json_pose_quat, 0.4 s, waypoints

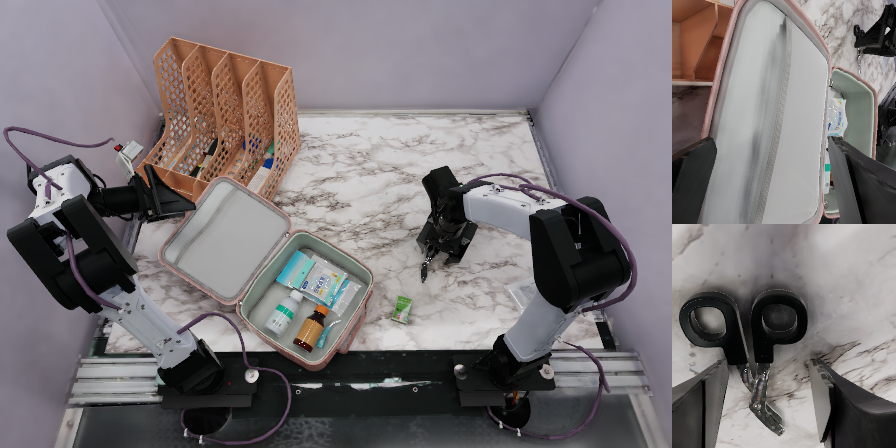R 282 -211 17, 16 -16 -97, -54 -84 5, 55. L 326 367 165, 46 -78 -42, -28 -58 77, 79. Camera -114 44 854, 49 -1 -87, -1 -100 0
{"right": {"position": [0.282, -0.211, 0.017], "rotation": [0.055, 0.954, -0.277, 0.098], "gripper": 0.055}, "left": {"position": [0.326, 0.367, 0.165], "rotation": [0.460, 0.841, -0.012, 0.283], "gripper": 0.079}}

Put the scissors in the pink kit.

{"right": {"position": [0.291, -0.206, 0.012], "rotation": [0.044, 0.951, -0.282, 0.116], "gripper": 0.013}, "left": {"position": [0.325, 0.366, 0.165], "rotation": [0.461, 0.841, -0.012, 0.283], "gripper": 0.078}}
